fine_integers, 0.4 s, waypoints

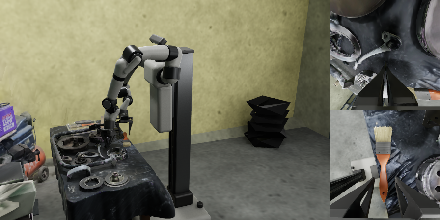R 270 57 23, 8 41 -91, 98 -19 0, 50. L 391 171 21, 17 23 -96, -59 -75 -29, 4. Base. Camera 685 1802 816, -33 -88 -34, -93 35 0
26975,5697,2322,-21777,-18018,-4762,4979,39119,17146,2055,-27037,9343,-1300,446,0,0,0

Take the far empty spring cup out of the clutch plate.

26719,5720,2220,-21748,-18009,-4637,5015,39119,17146,2055,-27039,9354,-1296,0,-1,1,1
